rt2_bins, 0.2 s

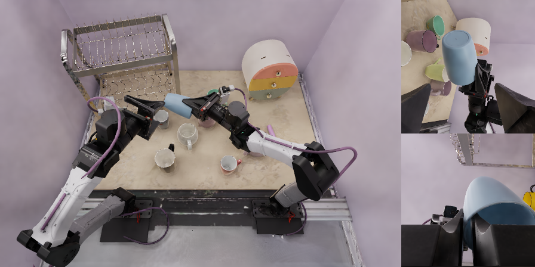R 316 59 320, 62 78 9, 3 10 -100, 8. L 251 155 340, 89 -34 -32, 21 -31 93, 89. Camera -169 15 954, 49 -1 -87, 0 -100 1

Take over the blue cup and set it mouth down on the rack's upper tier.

0 128 128 128 128 128 127 255 128 128 128 129 128 128 0
